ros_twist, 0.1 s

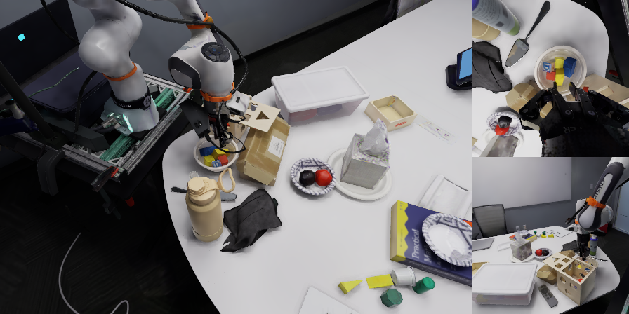R 345 -11 104, -3 3 -100, -80 59 5, 37. Camera 662 -571 834, -26 56 -79, 91 42 0

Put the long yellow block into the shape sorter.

twist: {linear: {x: -0.004, y: -0.008, z: -0.027}, angular: {x: -0.01, y: 0.03, z: 0.04}}
gripper: {position: 0.036}
